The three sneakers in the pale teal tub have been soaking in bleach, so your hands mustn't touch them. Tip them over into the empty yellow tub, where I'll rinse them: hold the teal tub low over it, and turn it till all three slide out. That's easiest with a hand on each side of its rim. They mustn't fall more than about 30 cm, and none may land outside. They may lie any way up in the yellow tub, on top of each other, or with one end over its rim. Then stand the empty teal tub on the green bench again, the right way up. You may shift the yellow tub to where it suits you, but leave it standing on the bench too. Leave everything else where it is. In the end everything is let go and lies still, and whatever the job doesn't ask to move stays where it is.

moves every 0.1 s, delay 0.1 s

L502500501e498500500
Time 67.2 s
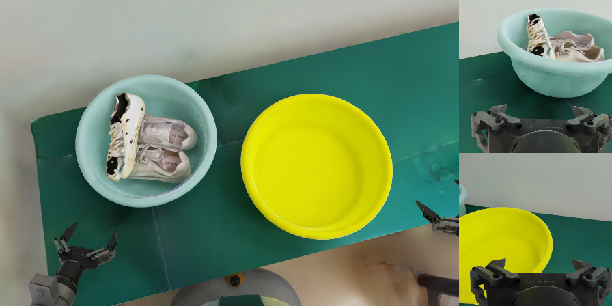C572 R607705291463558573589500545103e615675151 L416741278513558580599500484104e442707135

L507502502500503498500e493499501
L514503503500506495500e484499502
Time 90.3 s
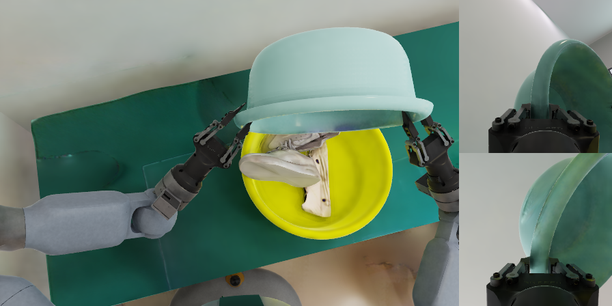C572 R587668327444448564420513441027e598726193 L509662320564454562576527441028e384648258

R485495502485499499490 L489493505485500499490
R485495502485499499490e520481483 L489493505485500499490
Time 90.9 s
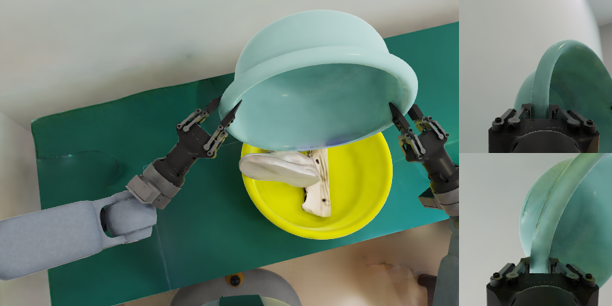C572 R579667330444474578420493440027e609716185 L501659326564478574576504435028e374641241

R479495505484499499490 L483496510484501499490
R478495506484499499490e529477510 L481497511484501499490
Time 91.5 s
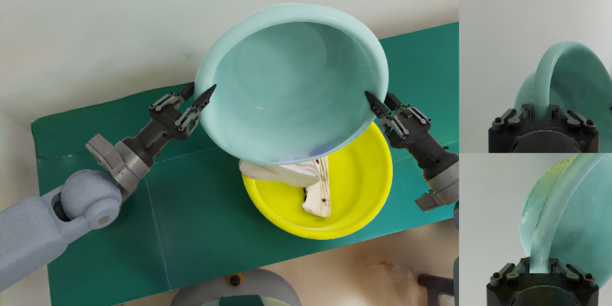C572 R567666336444507583419472448027e624703194 L489659335564505576575477438028e367640224

R468499512484499499490e543433531 L471503517483500500490
R467503512483499499490 L469506518483500500490
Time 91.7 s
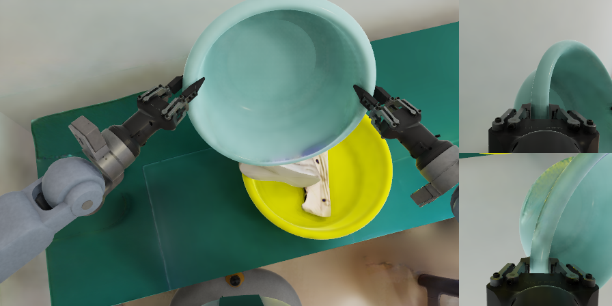C572 R561666338444517581419466452027e632693201 L483660338564514575575469442028e367640221

R479502507490499499490 L481503511490500500490
R479502507491499499490e518433520 L482503510491500499490
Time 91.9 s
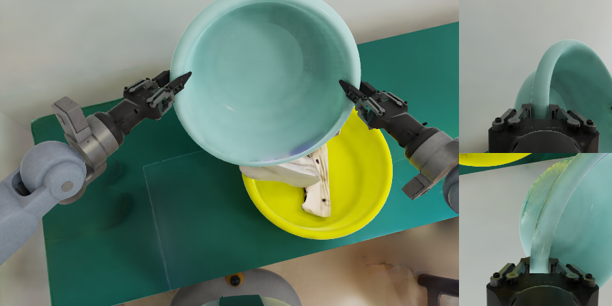C572 R555667341444526579419462455027e639679208 L477661342564522573575463445028e367639219

R472507511485499500490e517395527 L475508513486500499490
R477506508489499499490 L480506511489500499490
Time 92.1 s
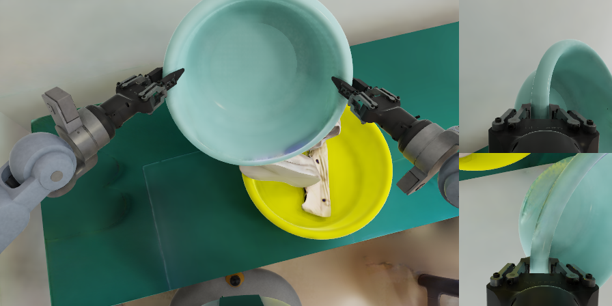C572 R550667342444532577419458458027e642665212 L473663344564528571575459448028e367639219

R478510509489499499490 L480507510490500500490
R473513510486499500490 L475511511486500500490
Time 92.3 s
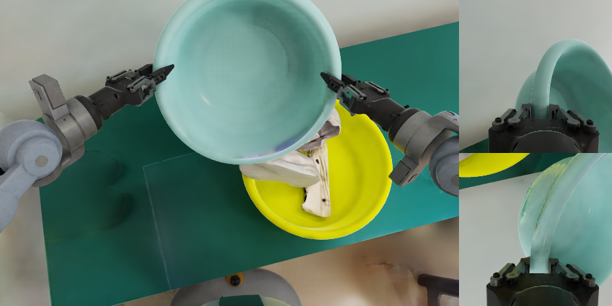C572 R546668344444538574419456461027e643646218 L468664346564533569575455452028e367638219

R476508510489500499490e478417528 L478508510489500499490
R476511509489499499490e473428528 L478510508490500499490
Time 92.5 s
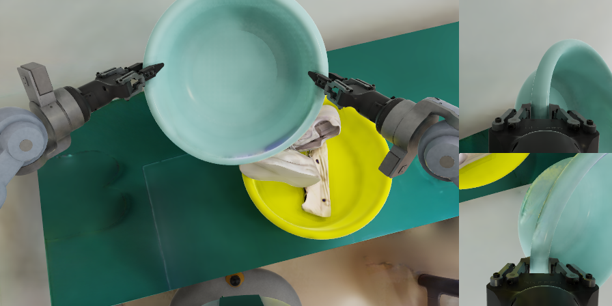C572 R540671346444545569419452466027e639631224 L462667349564540566576451457028e367637220

R475512510488499498490 L476515507487500498490e504486506
R475512511489499499490 L476514507488499499490e505483507
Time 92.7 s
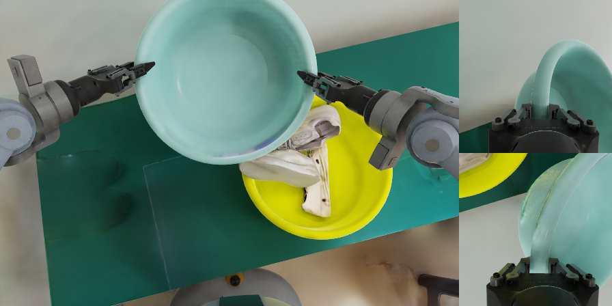C572 R535674347444551565419450469027e634617230 L457670350564545562575447461028e368636221

R474514511490498500490 L476514505490498499490
R473518510490498500490 L475518503489498499490
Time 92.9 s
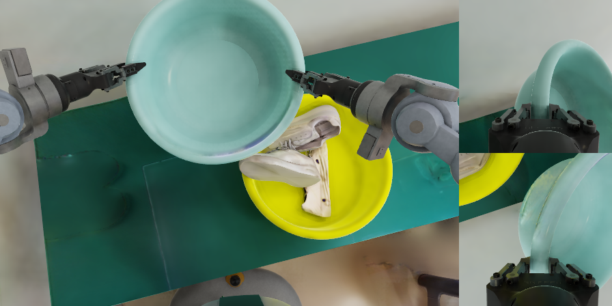C572 R529676349443556560419448473027e628610237 L452673352563550559576444466028e368633222

R472520509489498499490 L473522502488498498490
R482511506494499499490 L484513502493499498490e505487505
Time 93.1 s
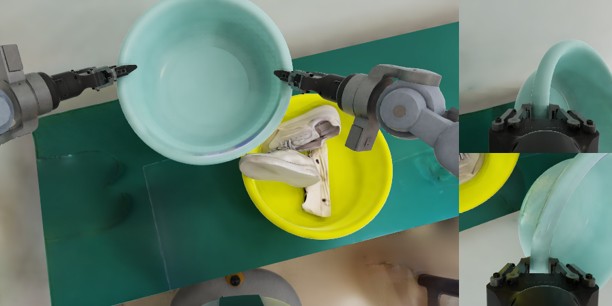C572 R524681350443561555419446476027e623606243 L446678352563554556576441472028e369632223

R483512506495499500490 L485512500494499499490
R478519505493498500490 L480518498493498499490
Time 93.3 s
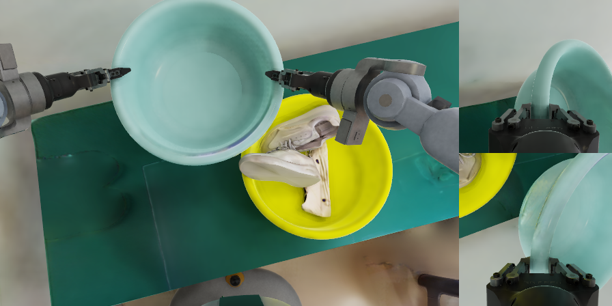C572 R520684351443564552419445478027e618603248 L442681353563557554576440475028e370629224

R474524505491497500490 L476524496491497499490
R483514504494498500490 L486515497494498499490e510478505
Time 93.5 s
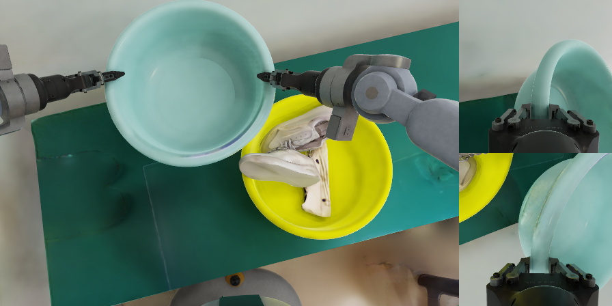C572 R515688352442567547419444479027e614602253 L438686352562559551576438480028e372625225

R484514503496498500490 L486514497496498499490
R479520503495497500490 L482520494495497498490
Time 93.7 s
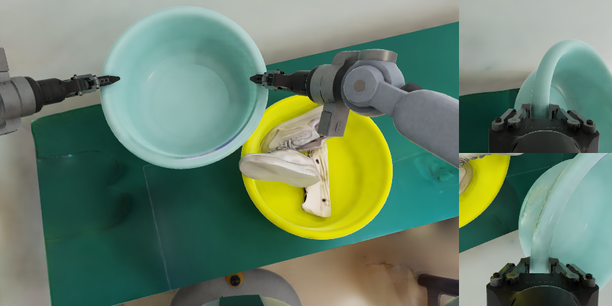C572 R512692352441568544420444480027e610602258 L434689352561561550576438483028e373621226

R475527502493497500490 L478528491493496498490e505492504
R484517502496498500490 L486517495495498499490e508485506
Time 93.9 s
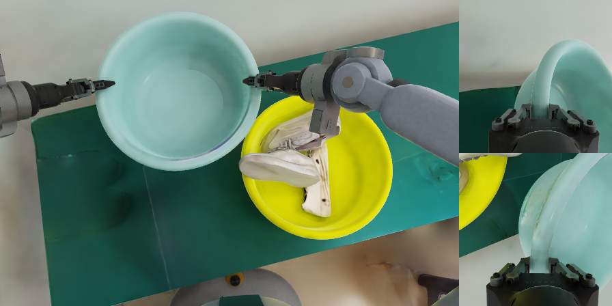C572 R508697352441570539420443481027e607603262 L430694350561563549576437487028e374621227

R485516502497498500490 L487515495497498500490
R481521501496498500490 L483521493496497499490
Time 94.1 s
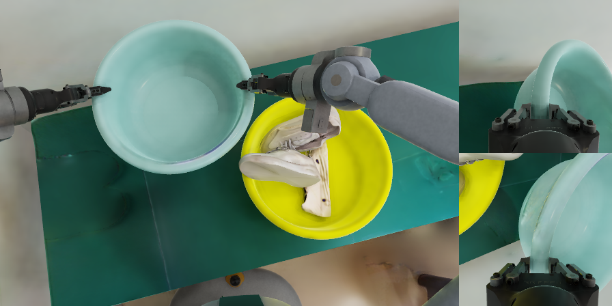C572 R505701352440571537420443481027e603604266 L427698349560564548576436490028e375619228

R477528499495497500490 L480530488495496498490e505494505
R485517500497498500490 L488519492497497498490e510485508
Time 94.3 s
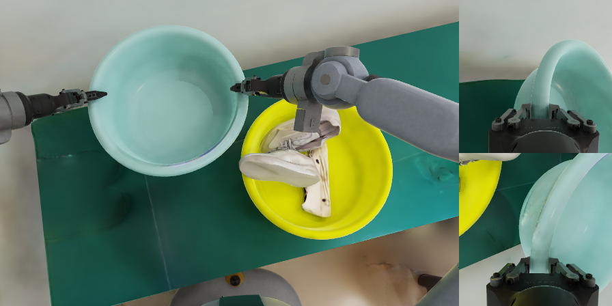C572 R501706352440573533420443482027e600605270 L423703347559565547576436493028e375618228

R485516500498498501490 L487517492497498499490
R480521500498498501490 L483521491497497499490
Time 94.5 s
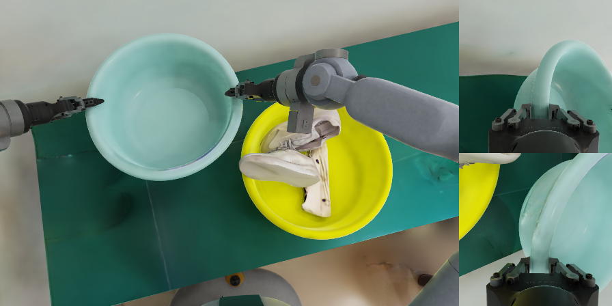C572 R498710351440573531420442481027e597607273 L420707346559566547576435495028e376616229

R477528498497497500490 L480529488497496499490e502499505
R485517500 L488519492498497499490e508492509
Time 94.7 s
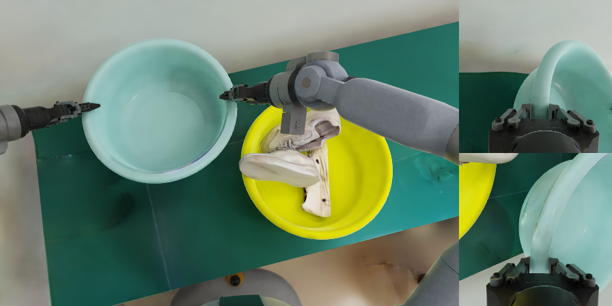C572 R494715351439574528421442481027e595609276 L417712344558567547576435498028e376617230

R485516500499498500490 L488518492498498500490
R480521499 L483523490498497499490
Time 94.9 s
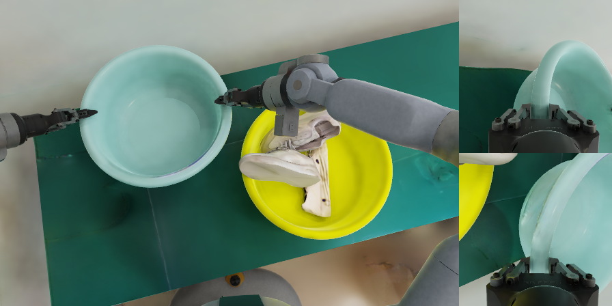C572 R491719350439574527421442481027e591611279 L414715342557567547576435500028e377616231

R477528496499497500490 L480530486498496499490e500504506
R485517498 L488520491498497499490e506497510
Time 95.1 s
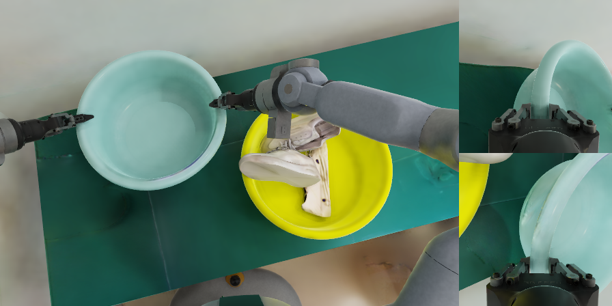C572 R487724349438575525421442479027e589613282 L410720340556567548576435502028e377617232

R486516499499498501490 L488518492
R482518499 L486520492500498499490
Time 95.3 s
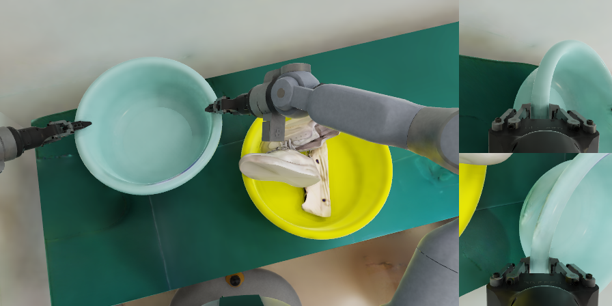C572 R485728349438575524422442478027e586616284 L408724338556568548576435503028e378617233

R482520497499498500490 L485523489499497499490
R485515499 L488518491499497499490e503501507
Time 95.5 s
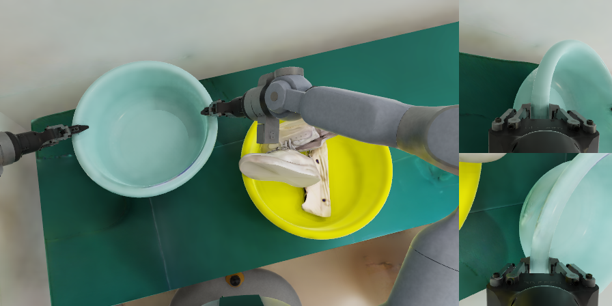C572 R482732348438575522422442478027e583618286 L405728336556568548576435504028e377618234

R488510501 L491512494e505498510
R490509500500499501490 L493511494
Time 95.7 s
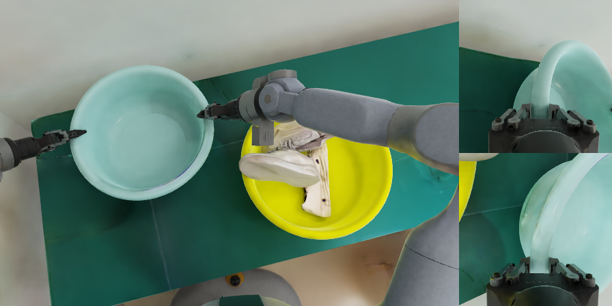C572 R479735347438575522422442477027e581620288 L402731335555568549576435505028e377619235

R492507501 L495509495499498499490
R493505501 L495508496
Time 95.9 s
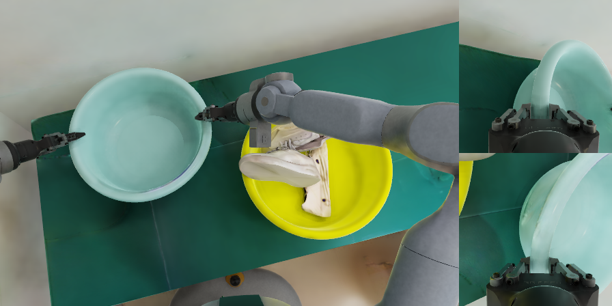C572 R478737347437575521422442477027e580621289 L401733334555568549576435505028e378619236

R493504501 L496507497
R494503502 L497506497e504499506
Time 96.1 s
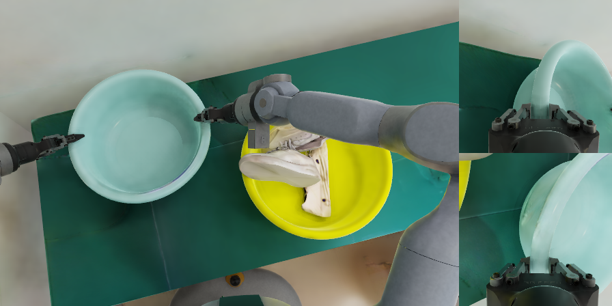C572 R477738346437575521422441476027e579622289 L400735333555568549576435506028e377620236

R494502502e502509503 L497505498e504498507
R495502502500500500490e502509502 L497505497
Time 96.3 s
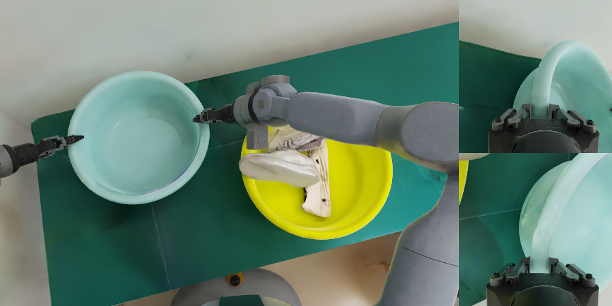C572 R476739346437575521422442476027e579623290 L400735333555568550575435506028e378620237

R495502502 L497505497
R495501502 L498505497499498500490
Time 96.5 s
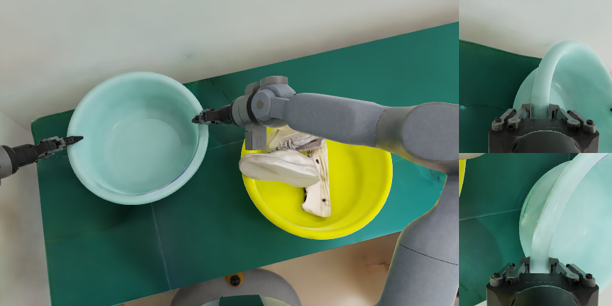C572 R475740346437575521422442476027e579625290 L399736333555568549575435506028e378620238

R496501502 L499503498
R497500502 L500502498
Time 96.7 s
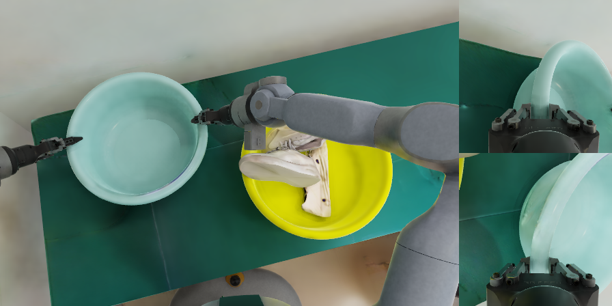C572 R475740346437575520422442476027e579625290 L398737333554568550576435507028e378620238

R498499502 L500502498
R498499502 L501502498
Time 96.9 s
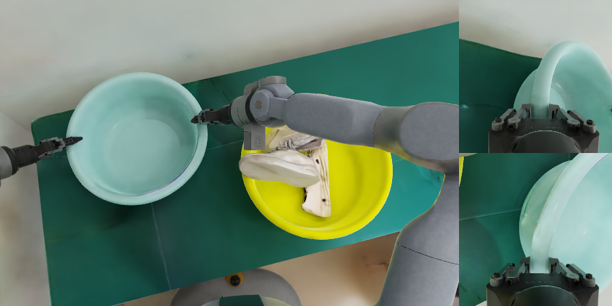C572 R475740346437575520422442476027e579625290 L398737333554568550576435507028e378620238

R498499502 L501502498
R498499502 L501502499
L501502499
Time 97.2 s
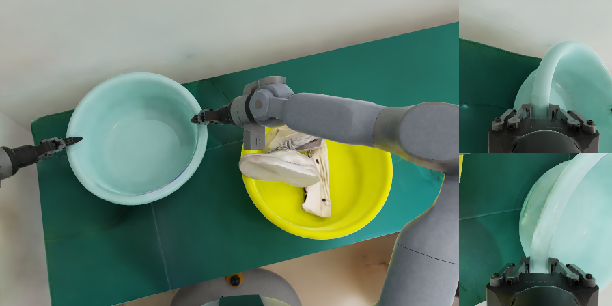C572 R475740347437575521422442476027e579625290 L398737333553568550576435508028e378620238

L501501499
L501501498
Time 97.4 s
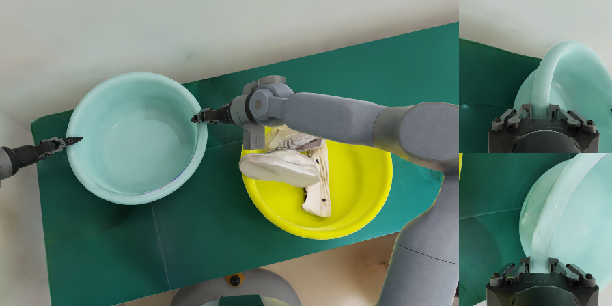C572 R475740347437575521422442476027e579625290 L398737333553568550575435508028e378620238

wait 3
R499500499500499500533 L501501499500501500533
R499500499500499500533 L501501499500501500533
R500500499500500500529 L499501500500500500528
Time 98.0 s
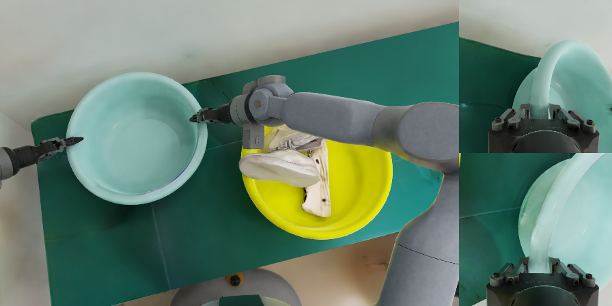C572 R474740347437575521423441476040e578625290 L399737332554568550575434507040e378620238

R505503501500500499510 L496499502500499500510
R504503501 L496499502
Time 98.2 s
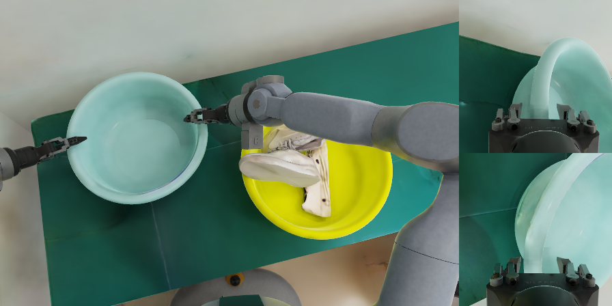C572 R473739347436574520423441475058e578625290 L400737332555568549575434508058e378620238

R503502501 L496500501
R502501500 L498500501
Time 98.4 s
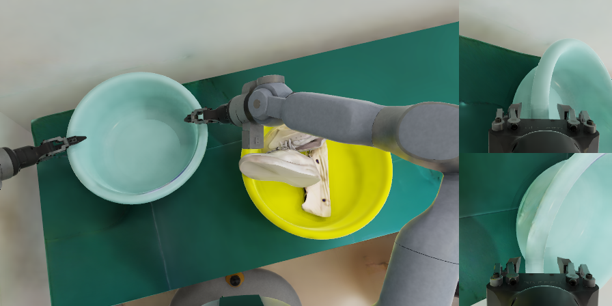C572 R474740347437575520423441475059e578625290 L399737332554568550575434508059e378620238

hold
R512487496 L489489491
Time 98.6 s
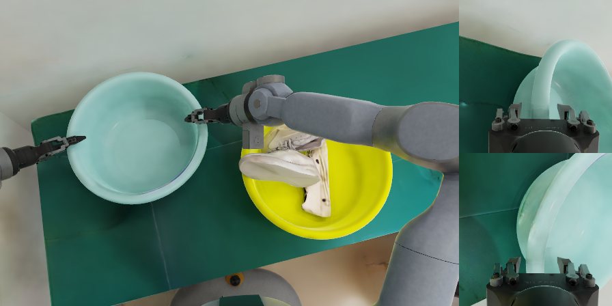C572 R474740347437575520423441475059e579625290 L399737332554568550575434508059e378620237

R522474493 L480477483
R526459493 L476465481
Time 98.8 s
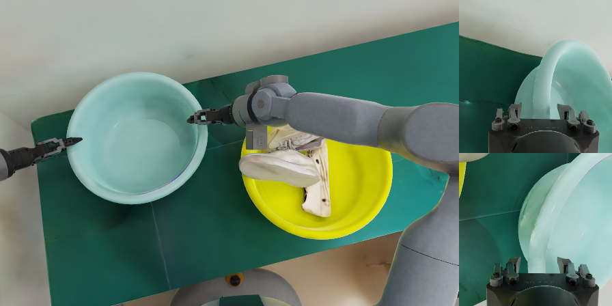C572 R477737346437575520423441476059e582623289 L396734330554568549575434508059e378618235

R525454491 L478458480
R514470494 L487473489e508480492
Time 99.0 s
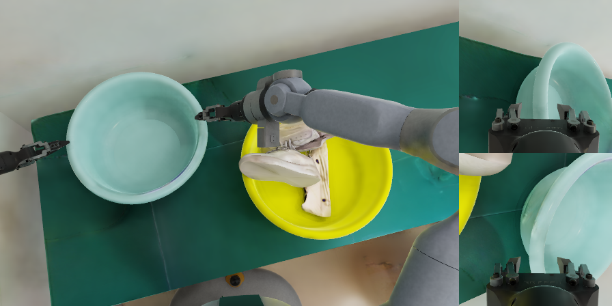C572 R483729344437575520423442476059e587618285 L391727325554568549575434508059e377614230

R503490498 L497491497e507490505
R499501497 L502501498
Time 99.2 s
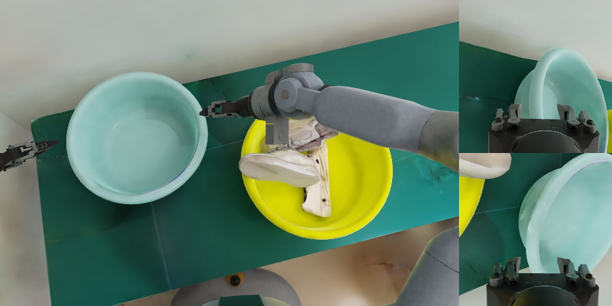C572 R485723344437575521423441475059e590614281 L388722324554568550575434508059e378611228

L502502498
hold
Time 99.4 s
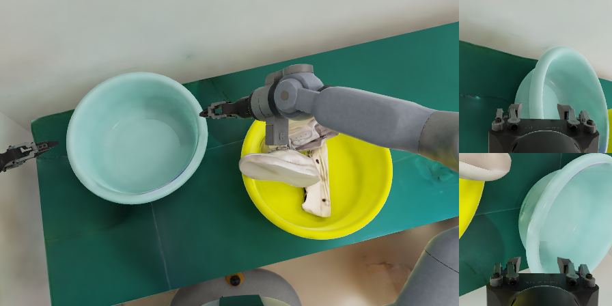C572 R485724344437575521423441475059e590614281 L388722324554568550575434508059e379611228

hold
hold
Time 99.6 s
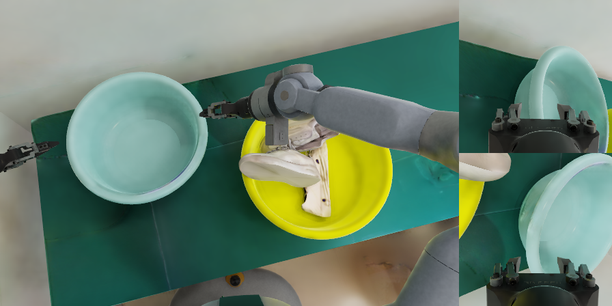C572 R485724344437575521423441475059e590614282 L389723323554568550575434508059e379611229

hold
hold
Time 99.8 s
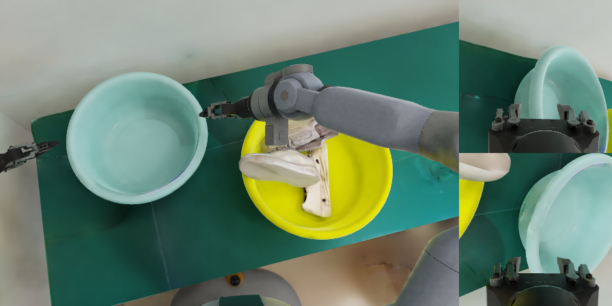C572 R485724343437575520423441475059e590614282 L389723323554568550575434508059e379611229

hold
hold
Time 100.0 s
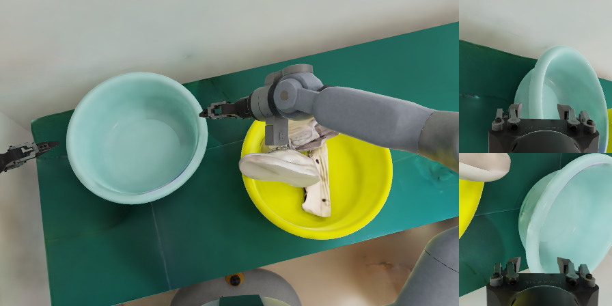C572 R485724343437575520423441475059e590614282 L389723323554568550575434508059e379611229

hold
hold
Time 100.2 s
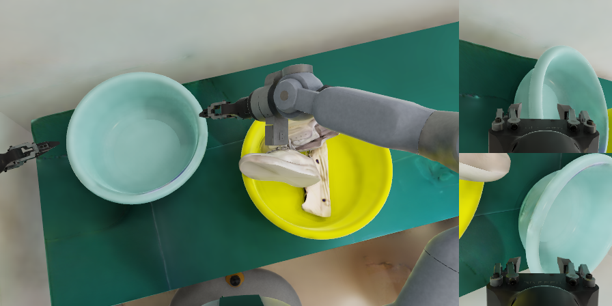C572 R485724343437575520423441475059e590614282 L389723323554568550575434508059e379611229

hold
hold
